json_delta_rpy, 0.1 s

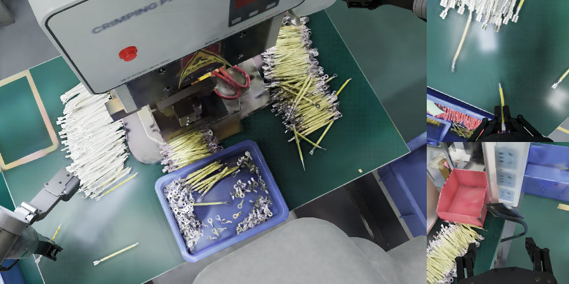R 474 -431 144, 77 32 -56, 38 -93 0, 72. L 300 311 40, 0 0 -100, -84 -55 0, 4. Camera 129 47 1061, 20 -10 -98, -45 -90 0

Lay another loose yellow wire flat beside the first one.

{"left": {"position": {"x": -3.4, "y": -11.7, "z": 0.0}, "rotation": {"roll": -0.1, "pitch": 0.0, "yaw": -3.3}, "grip": 0.00}}
